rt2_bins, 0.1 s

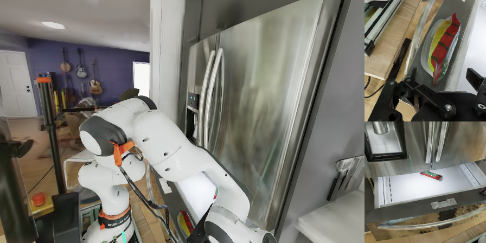R 267 -276 -14, 4 71 -70, 92 25 30, 88. Camera -84 -608 594, 54 80 -25, 83 -55 7

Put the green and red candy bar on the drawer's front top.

0 135 121 132 119 130 130 1
